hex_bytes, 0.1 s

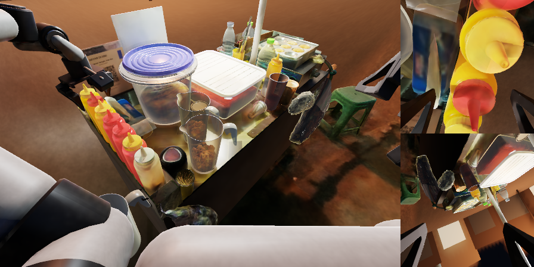R 311 176 253, -1 63 78, -87 -39 30, 89. L -332 329 472, 0 100 0, -53 0 -85, 89. Base. Camera 516, 0 71 70, 100 0 0

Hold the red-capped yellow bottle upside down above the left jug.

80080080080080080002B8037FD82F800800800007800800800
